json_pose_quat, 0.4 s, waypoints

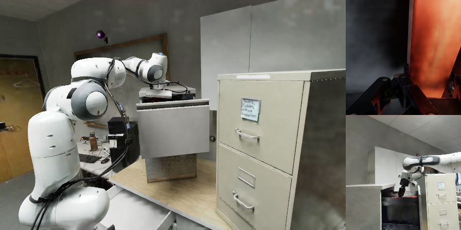R 594 103 560, 14 30 -94, -63 76 15, 48. Camera -197 -536 781, 82 52 -23, 53 -85 -5
{"arm": {"position": [0.594, 0.103, 0.560], "rotation": [0.117, -0.321, 0.932, 0.122], "gripper": 0.048}}

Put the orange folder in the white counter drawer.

{"arm": {"position": [0.571, 0.090, 0.574], "rotation": [0.114, -0.327, 0.931, 0.112], "gripper": 0.007}}
